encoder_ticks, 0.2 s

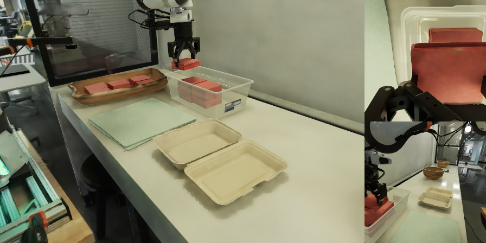R joints -27 47 45 -86 -39 118 123, 707 76 159, 2 -3 -100, 99 -11 2, 77. Camera 25 -689 409, 58 68 -45, 75 -66 -5
1739,2585,2558,1072,1606,3395,3447,77

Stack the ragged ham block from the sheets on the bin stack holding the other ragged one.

1764,2641,2552,1162,1613,3359,3405,37
